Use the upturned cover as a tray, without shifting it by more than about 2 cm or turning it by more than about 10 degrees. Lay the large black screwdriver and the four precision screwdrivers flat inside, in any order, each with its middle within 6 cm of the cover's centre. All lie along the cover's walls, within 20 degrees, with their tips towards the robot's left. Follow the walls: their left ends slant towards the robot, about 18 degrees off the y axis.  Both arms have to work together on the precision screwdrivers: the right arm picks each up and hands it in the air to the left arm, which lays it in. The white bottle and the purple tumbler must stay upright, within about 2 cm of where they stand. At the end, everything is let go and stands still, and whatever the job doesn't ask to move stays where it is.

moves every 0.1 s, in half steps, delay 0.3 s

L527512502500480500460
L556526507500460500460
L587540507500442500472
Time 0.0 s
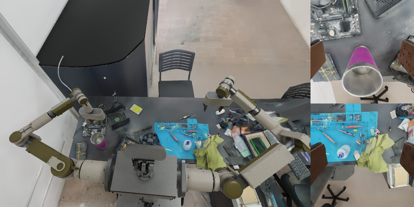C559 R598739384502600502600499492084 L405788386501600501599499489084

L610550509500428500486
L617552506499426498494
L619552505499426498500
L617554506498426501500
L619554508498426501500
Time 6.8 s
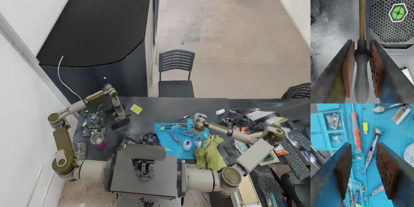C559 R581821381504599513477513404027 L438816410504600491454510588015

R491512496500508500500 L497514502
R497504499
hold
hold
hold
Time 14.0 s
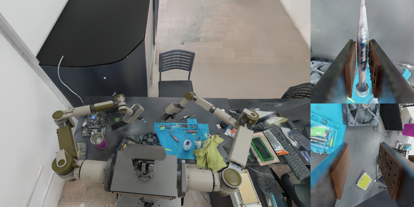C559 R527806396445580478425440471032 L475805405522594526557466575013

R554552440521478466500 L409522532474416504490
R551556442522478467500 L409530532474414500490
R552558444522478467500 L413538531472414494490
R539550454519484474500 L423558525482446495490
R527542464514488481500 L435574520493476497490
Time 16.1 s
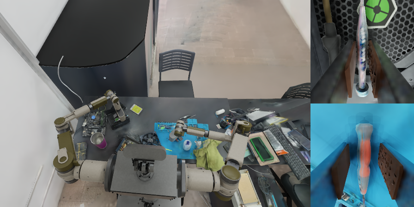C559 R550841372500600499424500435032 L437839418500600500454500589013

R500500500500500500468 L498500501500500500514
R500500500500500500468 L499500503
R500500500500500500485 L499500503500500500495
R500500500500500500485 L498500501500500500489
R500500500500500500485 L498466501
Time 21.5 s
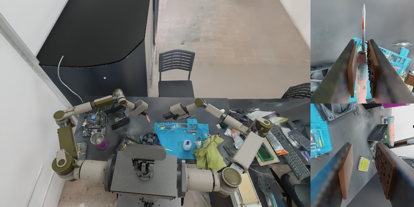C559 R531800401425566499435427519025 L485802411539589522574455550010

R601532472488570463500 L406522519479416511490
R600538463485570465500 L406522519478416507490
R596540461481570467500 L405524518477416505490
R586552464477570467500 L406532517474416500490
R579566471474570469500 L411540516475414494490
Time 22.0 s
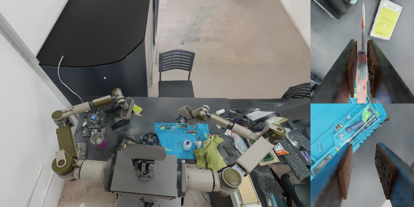C559 R558809395463591517442463573025 L458808416506597522514477596010

R561572480472562478500 L421558514486444497490
R547574485470554483500 L433572514494476499490
R530552491481534488500 L457556503496490500490
R511528495490516495500 L479532501
R505514497496508498500 L491514501
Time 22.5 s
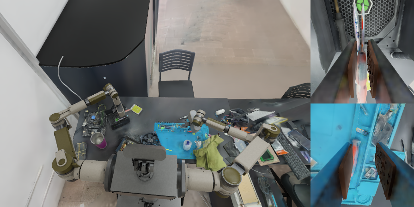C559 R579826389497600505494495600025 L436821420499600506456494590010

hold
hold
hold
hold
R501522502 L478522495
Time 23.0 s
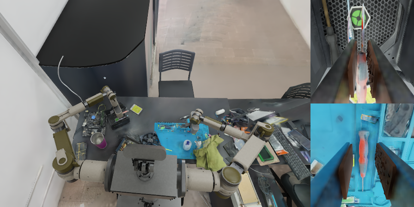C559 R581830388500600500501500600025 L433826421499600505455495589010

R502544503500502500500 L453544489
R502544499 L460554490
R501534497 L478556495
R502524499 L494540494
R500520500 L501524490
R500510500 L501510494
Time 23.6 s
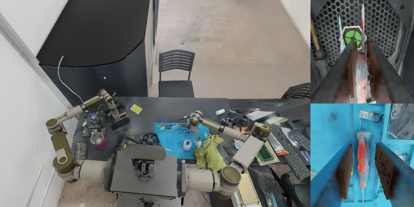C559 R581838388500600500503500600025 L426836419499600506455494589010

hold
hold
hold
R500500500500500500475 L501500502500500500514
R500500500500500500476 L499500503
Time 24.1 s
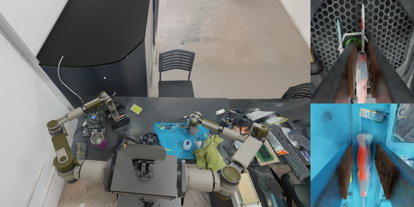C559 R581840388500600500503500600025 L426839419499600505455494589010

R499500498500500500486 L498500501500500500495
R500500500500500500486 L500500500500500500489
R500500500500500500486 L500472500
L500446500
R496470500503496501490 L501414502
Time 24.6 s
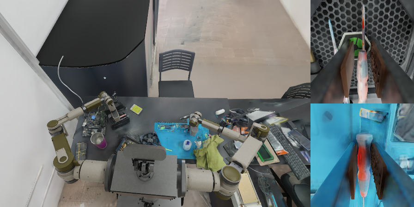C559 R581840388500600500503500600015 L426839419499600505455494589015

R491440501505490504490 L501392497
R457428511520460513490 L522392498506516498500
R424422515534434521490 L545398496510530501500
R408436511533426526490 L574426494515554505500
R404452513528426530490 L597452493520574506500
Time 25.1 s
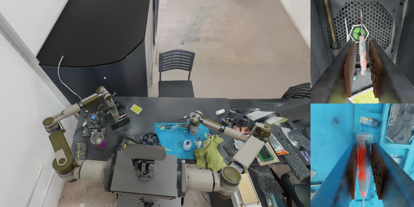C559 R576830389494600507487492599015 L428817417499600507460494591014

R402456510524426534490 L606460492522578501500
R402458510521426537490 L608462491521578496500
R401458513516428537490 L607464489522578493500
R400458514515430538490 L605464490521578492500
R389452516523442544490 L602464490520576490500
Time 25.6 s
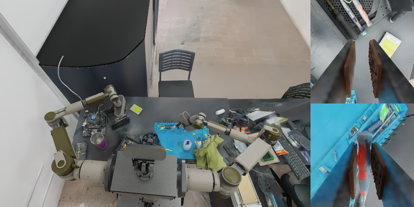C559 R549816392454588515433455559015 L452802415507597523523476594014

R382450515531452549490 L605464490519576488500
R386454510526456552490 L604466489514576484500
R386452510518458555490 L603466487510574482500
R407462514509468544490 L581472494508558486500
R424470508501476535490 L562480494504544488500
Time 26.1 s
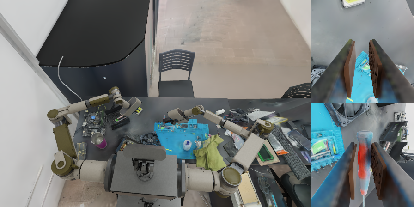C559 R519803396418557496443418504015 L482792412538590523577456547014

R460486504499488517490 L531490497503522493500
R487498501 L506498501
hold
hold
hold
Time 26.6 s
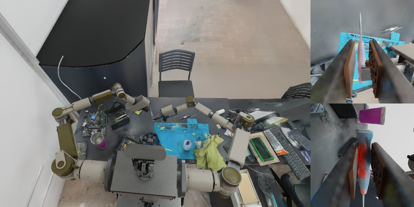C559 R503796397408534481466406493015 L496787411552585511583447517014

L511522502492502498518
L521544508486504497518
L523544507492502498500
L521536503
L517528501
L513522499
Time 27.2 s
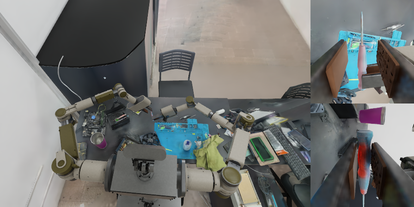C559 R503796397408534481466406493015 L499794412553585505583447520032

L507510500
hold
hold
hold
L502500499498500501468
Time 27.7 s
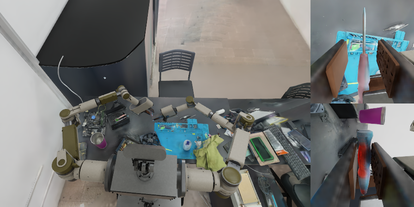C559 R503796397408534481466406493015 L502799412553585505583447519032

L503498501498500501468
L503498501500502500490
L500500500500500500490
L500500500500500500490
hold
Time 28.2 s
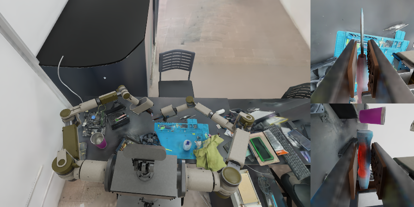C559 R503796397408534481466406494015 L502799412553585504583448519010

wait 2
R500500500500500500514
R502500499500500500514
R528492506500500500506
R552482512
R582496524507482484500 L467506497500496500490
R606510533510464468500 L436512493499492503490
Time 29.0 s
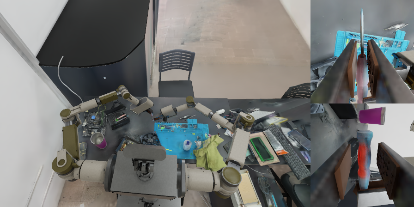C559 R505796397408535480466406493029 L502799412553585504583448519010

R599526541519452459500 L405520503496456509490
R592542541527442452500 L386524515493422516490
R588546542532442454500 L386522518490416518490
R585542541537440458500 L390520520489414516490
R589544541537434465500 L391520519487414513490
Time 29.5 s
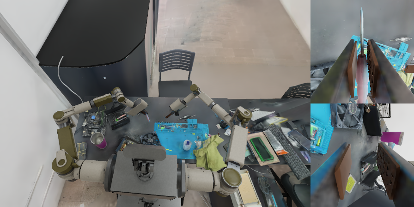C559 R532801404435563458447423465029 L484803412543589517575454547010

R591546539536430475500 L393522518483414511490
R590548538538430481500 L394522520482414509490
R596548539538430485500 L396522518482414505490
R595552537538430493500 L397530517479412501490
R592558537539430499500 L399538516480412498490
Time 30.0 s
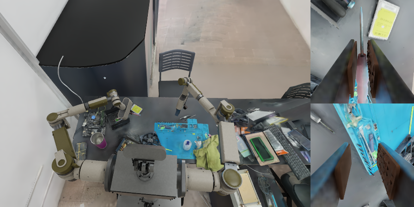C559 R558814416486592463470460413029 L454809417511596526516473595010

R582558529535438504500 L416556513487444499490
R572558521529446505500 L433572509494476499490
R548540512518466503500 L458556505497490499490
R528522503508484502500 L479532501
R510510501506492501500 L493514500
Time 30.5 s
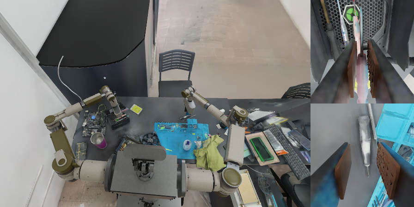C559 R579829426501600496531496405029 L430821421498599515457486589010

R503504498 L499504498
hold
hold
hold
R500510493481508493500 L476522496
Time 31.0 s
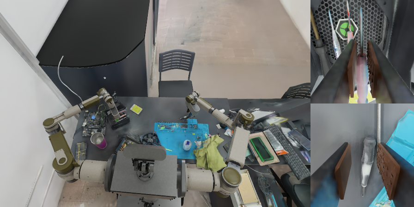C559 R583832426500600500538500408029 L427825422498599514455486588010

R500522486464516487500 L453544489
R494530494476512492500 L463554490
R490536495488506496500 L479556497
R495530496493502497500 L493540497
R497522499 L500524496
R497512499 L502512499
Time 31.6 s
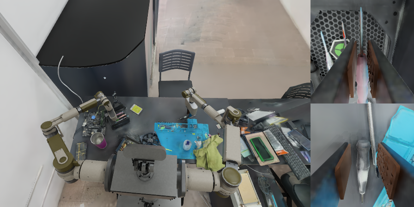C559 R583838424506598482529481406029 L420836421498599514455486588010

hold
hold
hold
hold
R500500500500500500472 L498498501500500500514
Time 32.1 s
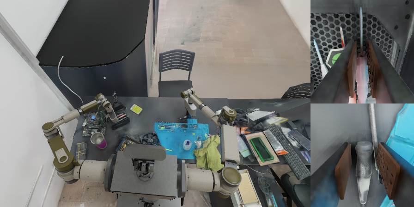C559 R583841424507598480529479407029 L420839420498599514455486588010

R500498500500500500472
R500500500500500500483 L498500501500500500495
R500500500500500500483 L500500500500500500489
R500500500500500500483 L500472500
L498444501
R496470498498506501490 L502412496
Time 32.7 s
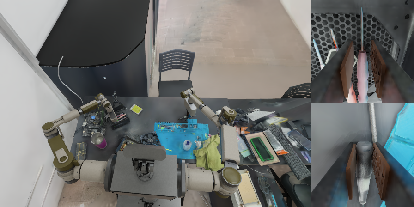C559 R583841424507598480529479407018 L420839420498599514455486588015

R491440496498510501490 L502390489
R455424486492536498490 L529392489506518501500
R422420471485560498490 L552400489509534504500
R403434469486566500490 L582428491514556503500
R390448465485568502490 L606452495517574504500
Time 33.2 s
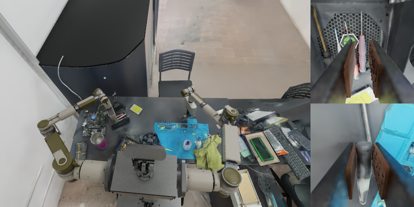C559 R579831421504597476514475404018 L422816418498599515460485590014

R388454462484568505490 L612462493518576503500
R390454461485568507490 L614464494519576500500
R392454460478564514490 L613464492517576497500
R392454460473562522490 L615464491517576494500
R390454461466560536490 L613466492516576492500
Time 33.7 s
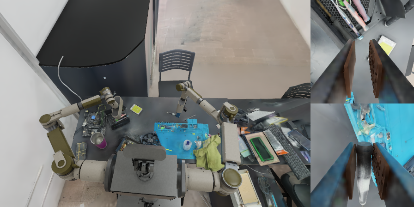C559 R549816411481592466453461421017 L449802416510595528524470593014

R393452458460554549490 L613466492515576490500
R394454460464554556490 L612464491511574488500
R397456461469554560490 L610466490509574485500
R420466467479544549490 L588472494506558487500
R441476471486534537490 L566480496504542491500
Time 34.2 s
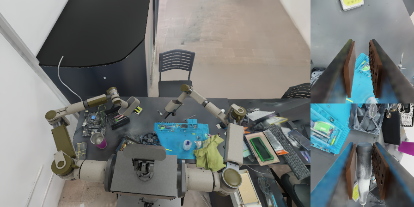C559 R517802401429562465445421471017 L480792413539589523576455547014

R472490482491516520490 L537490498501522494500
R497502492 L507498500
hold
hold
hold
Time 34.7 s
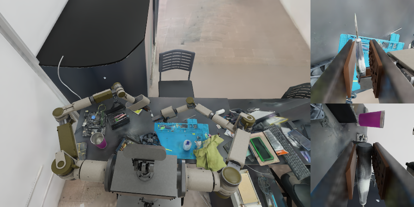C559 R504796395408534480466406494017 L496787412552585511583447518014

L507522503496492500518
L513544509492484498518
L516540507493490497500
L515532502
L515526502
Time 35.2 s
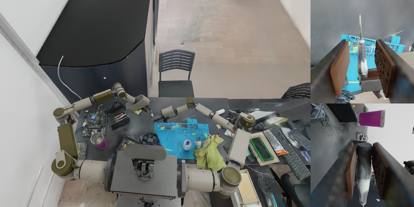C559 R504796395408534480467406494017 L497792413552585511581447524032

L514522500
L507512500
hold
hold
hold
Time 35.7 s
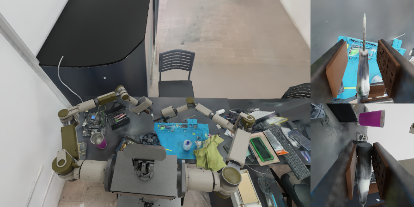C559 R504796395408534480467406494017 L500798414552585511581447526032

L502498499500500500468
L503498501500500500468
L503500501500500500489
L500500500500500500491
L500500500500500500491
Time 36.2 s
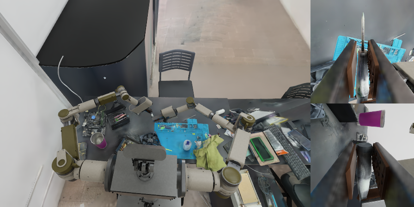C559 R504797395408534480466406494017 L500798414552585511581447526010

L500500500500500500491
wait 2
R501500502500500500523
R503500501500500500523
R517494504500500500513
R532488506
R552480512 L470506498499496503491
R568476518 L439512493499492503491
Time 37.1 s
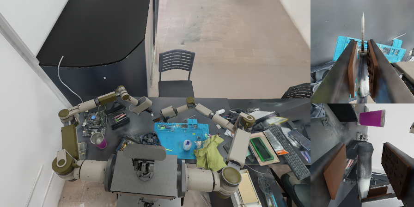C559 R505796395408534479466406494040 L500798414552585511581447526010

R577472520 L408518501497460507491
R581470520 L383522513494428513491
R578472522 L381522518493420516491
R574474520 L383522521493416516491
R556478514 L386520522490414514491
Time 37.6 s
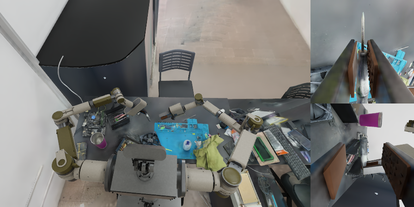C559 R522790398408534479466406494040 L482802414542588522572453552010

R541484512 L390520520488414510491
R523492507 L388520521486414509491
R507498503 L389522518484416505491
L393532518483416503491
L393542518482416502491
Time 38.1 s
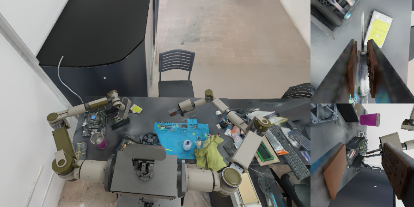C559 R535785402408534480466406494040 L450808420505595531511468594010

L417556515488448500491
L436570512496480500491
L462552503498494501491
L483530499
L494514499
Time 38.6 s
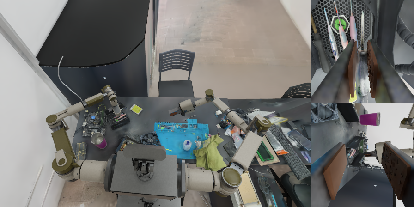C559 R535785402408534480466406494040 L426821424489598518458479588010

L499504498
hold
hold
L475522497
L451544493
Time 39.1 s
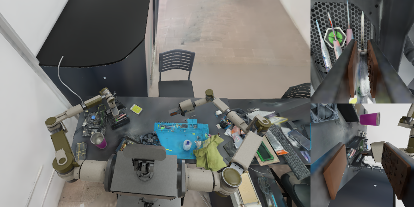C559 R535785402408534480466406494040 L423825424488598518457479588010

L459552495
L476554499
L489540498
L500526496
L500512500
hold
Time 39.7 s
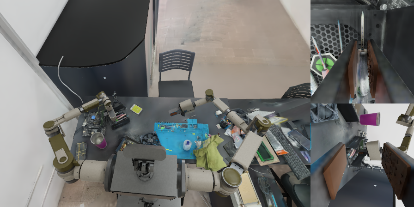C559 R535785402408534480466406494040 L415837423488598517457479588010

hold
hold
L500498500500500500514
L498498501
L498500501500500500495
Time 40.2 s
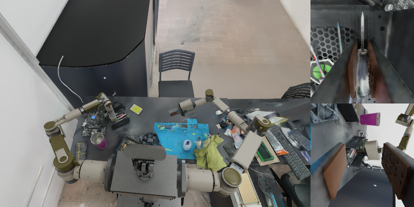C559 R535785402408534480466406494040 L415838424488598518457479588010

L500500500500500500489
L500470500
L500442500
L506412494
L512388485
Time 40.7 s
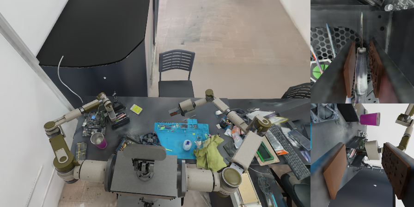C559 R535785402408534480466406494040 L415836424488598517457479588014

L533388477493500493500
L553398471483500487500
L557428474479500485500
L554454480478500483500
L530478488486500490500
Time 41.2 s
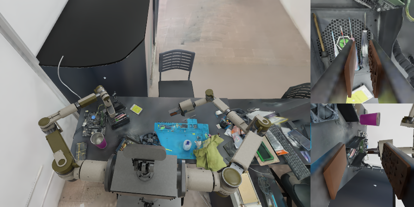C559 R535785402408534480466406494040 L421810418492599510456488589014

L507494500
hold
hold
hold
hold
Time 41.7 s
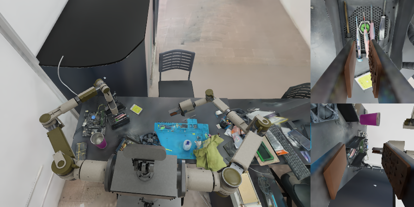C559 R535785402408534480466406494040 L429804415500600500455500589014

hold
hold
hold
hold
hold
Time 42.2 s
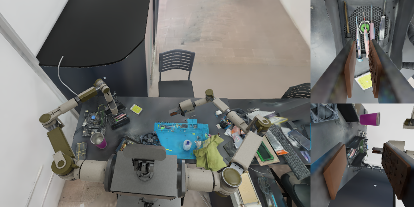C559 R535785402408534480466406494040 L429804415500600500455500589014

hold
hold
hold
